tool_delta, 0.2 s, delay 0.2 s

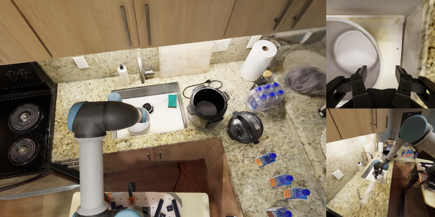R -281 1329 593, 0 100 0, -99 0 -16, 53. Camera 1501, 0 89 45, 100 0 0

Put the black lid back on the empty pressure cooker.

R498420452500500498501
